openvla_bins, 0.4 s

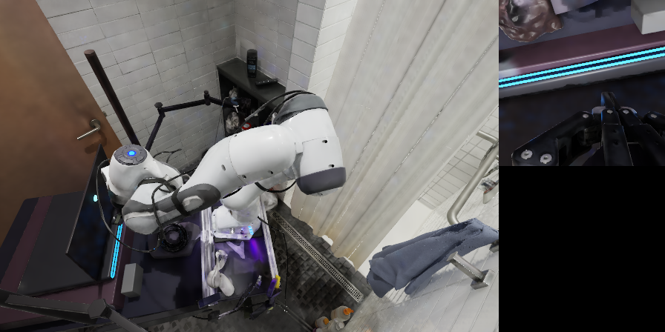R -422 169 790, -42 58 70, -5 75 -66, 0. Camera 986, 0 -63 -78

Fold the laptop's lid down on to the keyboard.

95 117 103 132 80 129 1
